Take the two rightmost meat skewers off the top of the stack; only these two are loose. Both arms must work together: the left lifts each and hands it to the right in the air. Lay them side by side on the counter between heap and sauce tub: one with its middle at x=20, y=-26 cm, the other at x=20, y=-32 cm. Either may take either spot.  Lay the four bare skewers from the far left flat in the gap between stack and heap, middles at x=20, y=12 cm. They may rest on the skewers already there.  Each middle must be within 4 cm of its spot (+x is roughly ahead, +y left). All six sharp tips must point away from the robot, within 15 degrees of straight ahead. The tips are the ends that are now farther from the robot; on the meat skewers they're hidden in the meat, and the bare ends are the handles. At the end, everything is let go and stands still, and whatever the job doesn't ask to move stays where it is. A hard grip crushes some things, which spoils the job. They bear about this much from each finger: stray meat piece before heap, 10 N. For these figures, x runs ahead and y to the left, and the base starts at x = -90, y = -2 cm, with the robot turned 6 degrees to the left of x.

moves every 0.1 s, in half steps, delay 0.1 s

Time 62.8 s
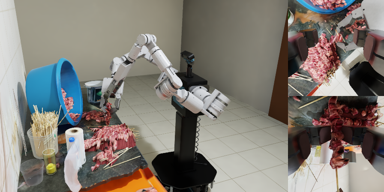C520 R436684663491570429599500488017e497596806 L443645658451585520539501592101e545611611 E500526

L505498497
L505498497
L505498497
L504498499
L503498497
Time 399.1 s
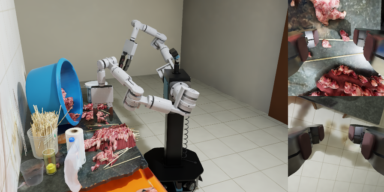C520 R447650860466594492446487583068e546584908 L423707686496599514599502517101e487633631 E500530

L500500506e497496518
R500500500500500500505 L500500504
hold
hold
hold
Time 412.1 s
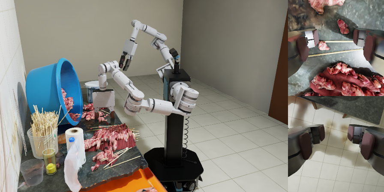C520 R447650860466594492446487583069e546584908 L426713681496599513598501518101e488638622 E500530

hold
hold
hold
hold
hold
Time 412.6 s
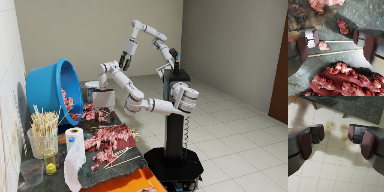C520 R447650860466594492446487583073e546584908 L426713681496599513598501518101e488638622 E500530

hold
hold
R500500500500500500505
hold
hold
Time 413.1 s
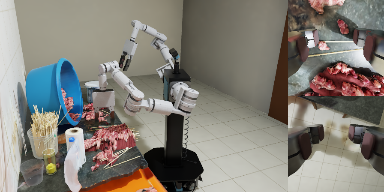C520 R447650860466594492446487583070e546584908 L426713681496599513598501518101e488638622 E500530

hold
R500500500500500500505
hold
hold
hold
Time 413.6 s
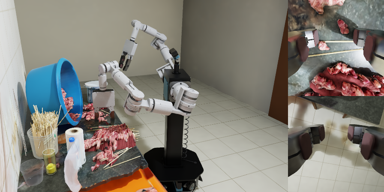C520 R447650860466594492446487583067e546584908 L426713681496599513598501518101e488638622 E500530

R500500500500500500506
hold
hold
hold
hold
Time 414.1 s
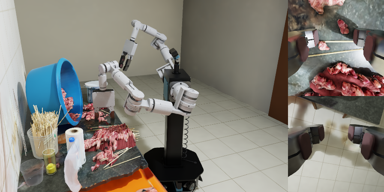C520 R447650860466594492446487583073e546584908 L426713681496599513598501518101e488638622 E500530

hold
hold
R500500500500500500505
hold
hold
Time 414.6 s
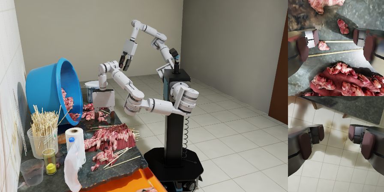C520 R447650860466594492446487583069e546584908 L426713681496599513598501518101e488638622 E500530

hold
R500500500500500500505
hold
hold
hold
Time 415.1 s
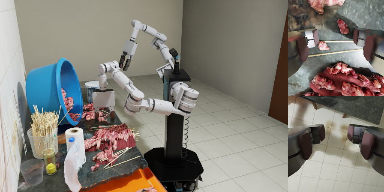C520 R447650860466594492446487583068e546584908 L426713681496599513598501518101e488638622 E500530

R500500500500500500505
hold
L500488502
L500478506
L500486504
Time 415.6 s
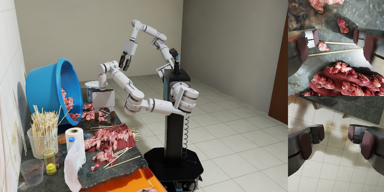C520 R447650860466594492446487583073e546584908 L426712680496599513598501519101e489637622 E500530

L500482502502498500500
L500476500504494502500
R500500500500500500506 L500470500504492504500
L502470500504494502500
L502472500504494502500
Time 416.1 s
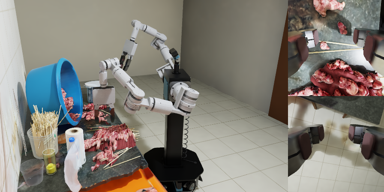C520 R447650860466594492446487583069e546584908 L426705681494599516597502523101e489634621 E500530

L502472500504492504500
L500478498504494502500
L500478498504496502500
L502474498504494504500
L504472498504494504500
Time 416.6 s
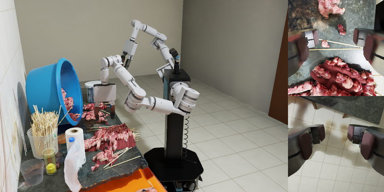C520 R447650860466594492446487583071e546584908 L427699681491598518595504529101e491632618 E500530

L502472498502494502500
L502472498502494502500
L502470500504494504500
R500500500500500500505 L502474500504494504500
L502486498
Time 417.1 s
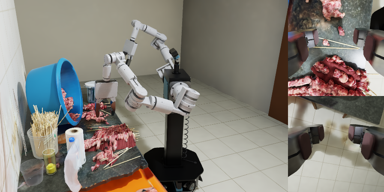C520 R447650860466594492446487583073e546584908 L427692681487597520593506535101e493630615 E500530

hold
hold
R500500500500500500506
hold
hold
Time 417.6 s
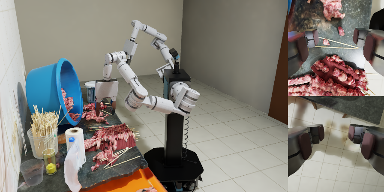C520 R447650860466594492446487583068e546584908 L427691680486597521593506535101e493629614 E500530

hold
hold
hold
L500500498e500498500
R500500500500500500505 L501498488498494500500e502496496
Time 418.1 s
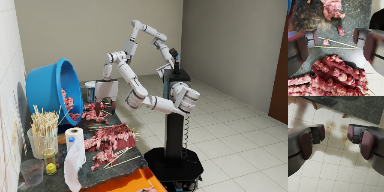C520 R447650860466594492446487583072e546584908 L427691680486597521593506535101e494629614 E500530

L504496476496486500500e507494492
L506494462494482500500e509492487
L509490450494478500500e513490481
R500500500500500500505 L512488443492472499500e516488477
L514488433492466499500e520486473
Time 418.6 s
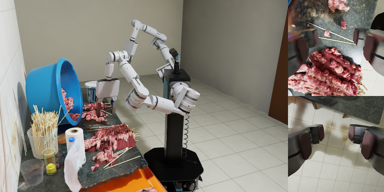C520 R447650860466594492446487583072e546584908 L430689671484598513585507552101e496627610 E500530

L519486425492462501500e524486467
L521484417490460503500e526484466
L524482413490458503500e528484466
L526482407490454505500e530484464
L528482404490452507500e532486462
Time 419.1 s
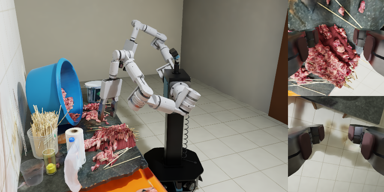C520 R447650860466594493446487583067e546584908 L436685649480598498558514581101e503623602 E500530

L532482404492450507500e534488462
L534482404491448509500e534488464
L536480404491450511500e536490464
L538480406491450511500e536490464
R500500500500500500506 L540482410493450514500e536492466
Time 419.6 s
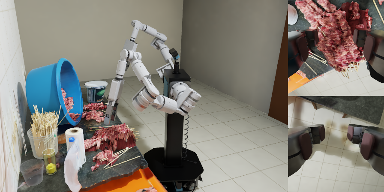C520 R447650860466594492446487583072e546584908 L445681624477595479511524596101e512620593 E500530

L542484414493454514500e536496466
L541486418495456514500e534498468
L539486424495458514500e534498472
R500500500500500500505 L536486432495462514500e532498476
L534488440495466514500e527500478
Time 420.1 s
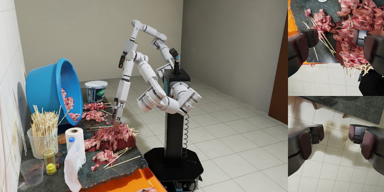C520 R447650860466594492446487583072e546584908 L456677603476590465468527591101e520619585 E500530

L531490448495470512500e525500480
L529492456497474510500e521500483
L522494465497480510500e517502485
L516496475497486508500e513502491
L509498487498492504500e506500494
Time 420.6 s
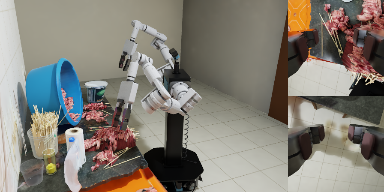C520 R447650860466594492446487583068e546584908 L462675592476587457447526581101e525619581 E500530

R500500500500500500505 L504500494e502500498
hold
hold
hold
R500500500500500500506
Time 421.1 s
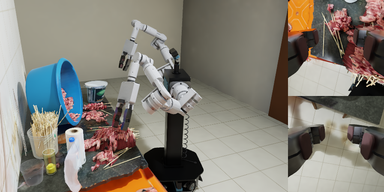C520 R447650860466594492446487583073e546584908 L463675592477587456445526580101e526619581 E500530

hold
hold
hold
hold
hold
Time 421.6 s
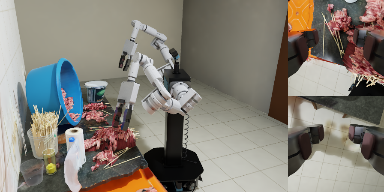C520 R447650860466594492446487583072e546584908 L463675592477587456445526580101e526619581 E500530

hold
hold
hold
hold
hold
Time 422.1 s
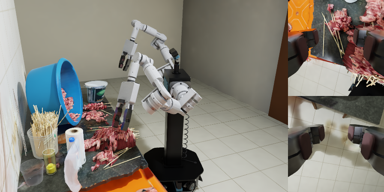C520 R447650860466594492446487583068e546584908 L463675592477587456445526580101e526619581 E500530

R500500500500500500505
hold
hold
hold
hold
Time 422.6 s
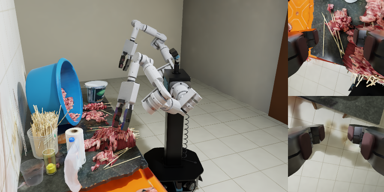C520 R447650860466594492446487583073e546584908 L463675592477587456445526580101e527621579 E500530

L501506492506500500500e509514487
L502520470518500507500e531550456
L506532440529498516500e561592426
L520538411533492520500e589616415
L537534394531486522500e605618426
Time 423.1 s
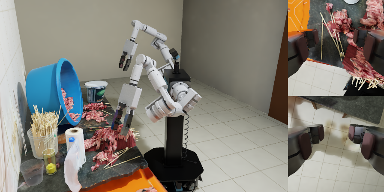C520 R448650860466594493446487583071e546584908 L464679580468590471443506582101e536634570 E500530

L546526397523484521500e602602446
R500500500500500500505 L537518428513488515500e572566470
L518508471506496504500e531526490
L504502494
hold
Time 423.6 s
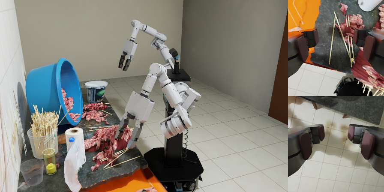C520 R447650860466594492446487583068e545584908 L472683565461589478436491577101e553650560 E500530

R500500500500500500505
hold
hold
hold
R500500500500500500505
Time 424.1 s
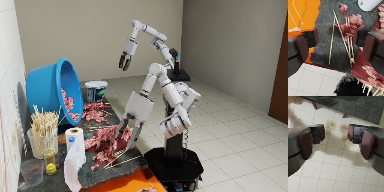C520 R447650860466594492446487583073e546584908 L471683565461589478437491577101e553650560 E500530

hold
hold
hold
hold
hold
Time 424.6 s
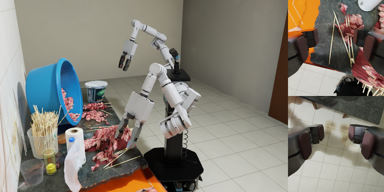C520 R447650860466594492446487583071e546584908 L471683565461589478437491577101e553650560 E500530

hold
R500500500500500500505
hold
hold
hold
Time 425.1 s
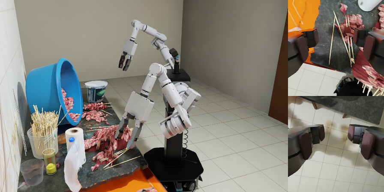C520 R447650860466594492446487583068e546584908 L471683565461589478437491577101e553650560 E500530

R500500500500500500505
hold
hold
hold
R500500500500500500505
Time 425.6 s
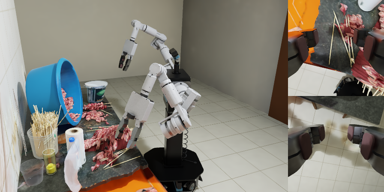C520 R447650860466594492446487583073e546584908 L471683565461589478437491577101e553650560 E500530

hold
hold
hold
hold
hold
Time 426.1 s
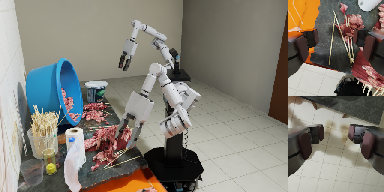C520 R447650860466594492446487583071e546584908 L471683565461589478437491577101e553650560 E500530

hold
R500500500500500500505
hold
hold
hold
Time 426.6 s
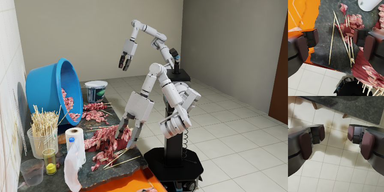C520 R447650860466594492446487583068e546584908 L471683565461589478437491577101e553650560 E500530

R500500500500500500505
hold
hold
hold
hold
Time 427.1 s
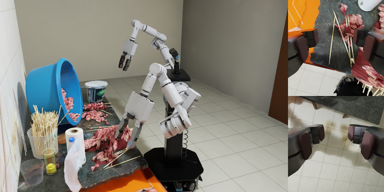C520 R447650860466594492446487583073e546584908 L471683565461589478437491577101e553650560 E500530

hold
hold
R500500500500500500505
hold
hold
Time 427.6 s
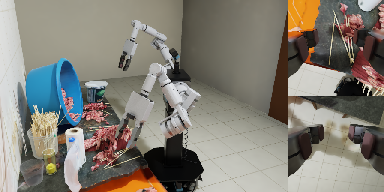C520 R447650860466594492446487583070e546584908 L471683565461589478437491577101e553650560 E500530

hold
R500500500500500500505
hold
hold
hold
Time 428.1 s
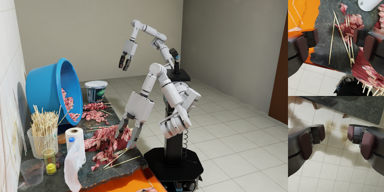C520 R447650860466594492446487583068e546584908 L471683565461589478437491577101e553650560 E500530

R500500500500500500505
hold
hold
hold
hold
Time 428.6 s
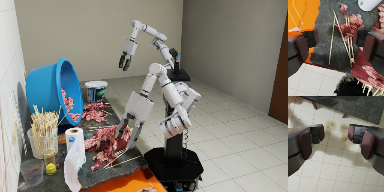C520 R447650860466594492446487583073e546584908 L471683565461589478437491577101e553650560 E500530

hold
hold
R500500500500500500505
hold
hold
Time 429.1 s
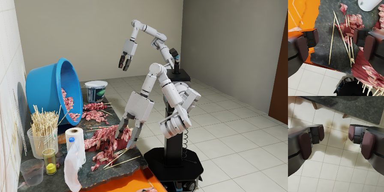C520 R447650860466594492446487583069e546584908 L471683565461589478437491577101e553650560 E500530

hold
R500500500500500500506
hold
hold
hold
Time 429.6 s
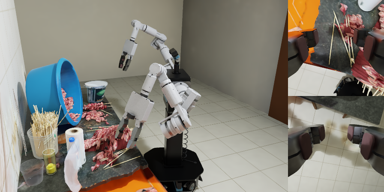C520 R447650860466594492446487583071e546584908 L471683565461589478437491577101e553650560 E500530

hold
L500502500500500500460
L500504500500500500460
R500500500500500500505 L500504500500500500468
L498504500500500500465
